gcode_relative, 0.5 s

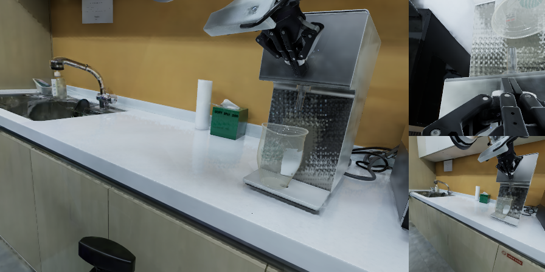R 563 -379 283, 65 -29 -70, 39 92 -2, 0. Camera 58 -500 268, 82 51 -27, 55 -83 9

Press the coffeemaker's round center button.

G91 G1 X-31.1 Y8.8 Z-4.7 A0.5 B-0.8 C-2.1 S40.0
